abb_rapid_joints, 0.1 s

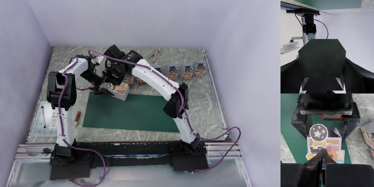R joints 48 125 130 -66 -9 -13, 318 79 203, 20 47 -86, 90 -44 -3, 0. L joints -12 127 97 -80 53 -66, 320 81 137, -36 -75 -56, 90 -43 0, 63. Camera -160 24 952, 48 -9 -87, -8 -100 6
T_ROB_R: MoveAbsJ [48.3,125.1,130.4,-66.1,-9.5,-12.8], vmax, fine, tool0;
T_ROB_R: g_MoveTo 0.0;
T_ROB_L: MoveAbsJ [-11.7,127.2,97.3,-80.0,53.5,-66.1], vmax, fine, tool0;
T_ROB_L: g_MoveTo 62.9;

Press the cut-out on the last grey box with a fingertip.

T_ROB_R: MoveAbsJ [47.9,123.8,131.8,-68.2,-9.7,-12.8], vmax, fine, tool0;
T_ROB_L: MoveAbsJ [-13.0,126.9,105.2,-80.0,39.4,-61.6], vmax, fine, tool0;
T_ROB_L: g_MoveTo 52.1;
